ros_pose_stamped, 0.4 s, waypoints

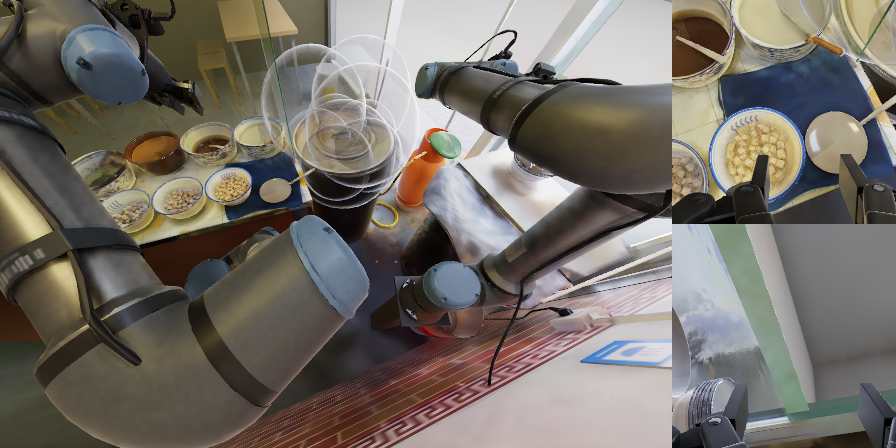R 545 -651 405, 3 -99 -13, -24 -13 96, 65. L 383 361 430, 49 -2 -87, -3 -100 0, 43. Camera -134 -2 747, 50 -2 -86, 0 -100 2
right_pose: {position: {x: 0.5450, y: -0.6509, z: 0.4050}, orientation: {x: 0.746, y: -0.081, z: 0.094, w: 0.654}}
right_gripper: {position: 0.0654}
left_pose: {position: {x: 0.3831, y: 0.3608, z: 0.4304}, orientation: {x: 0.967, y: -0.012, z: 0.254, w: 0.005}}
left_gripper: {position: 0.0428}

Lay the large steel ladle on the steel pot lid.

right_pose: {position: {x: 0.5360, y: -0.6429, z: 0.3920}, orientation: {x: 0.781, y: -0.115, z: 0.095, w: 0.606}}
right_gripper: {position: 0.0656}
left_pose: {position: {x: 0.3831, y: 0.3605, z: 0.4306}, orientation: {x: 0.967, y: -0.012, z: 0.254, w: 0.005}}
left_gripper: {position: 0.0423}
